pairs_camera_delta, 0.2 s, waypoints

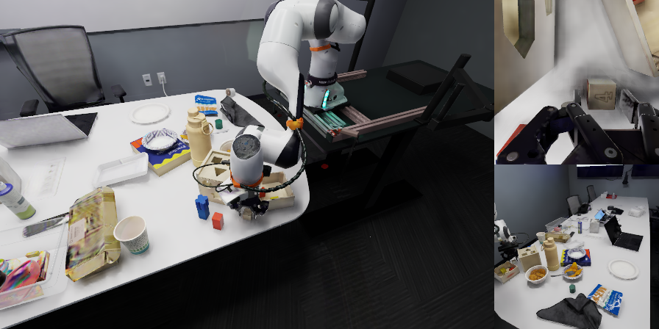R 2 174 850, 1 64 77, 97 18 -16, 50. Camera 732, 0 -73 -68

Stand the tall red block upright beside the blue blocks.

position x=+0 y=-3 z=-2 rotation rx=-0.1 ry=-0.1 rz=+0.0 grip=-1
